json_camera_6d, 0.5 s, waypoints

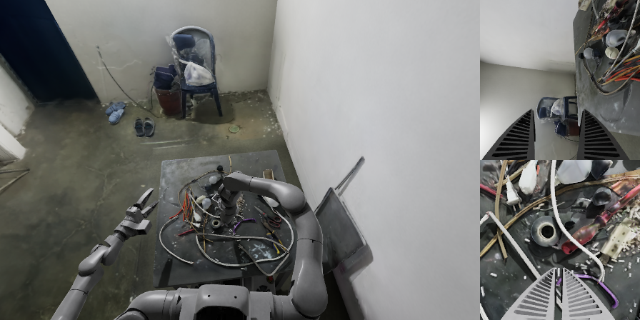R -62 341 1280, -4 61 79, 61 -61 50, 9. L -439 186 1203, 30 -58 76, 4 80 60, 79. Camera 1281, 1 -63 -78
{"right": {"position": [-0.062, 0.341, 1.280], "rotation": [-0.789, -0.509, 0.344, 0.613, -0.612, 0.500], "gripper": 0.009}, "left": {"position": [-0.439, 0.186, 1.203], "rotation": [0.952, 0.153, -0.266, 0.039, 0.800, 0.599], "gripper": 0.079}}

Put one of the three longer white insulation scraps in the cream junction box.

{"right": {"position": [-0.065, 0.370, 1.320], "rotation": [-0.786, -0.509, 0.350, 0.616, -0.607, 0.502], "gripper": 0.009}, "left": {"position": [-0.439, 0.186, 1.203], "rotation": [0.952, 0.152, -0.266, 0.039, 0.800, 0.599], "gripper": 0.080}}
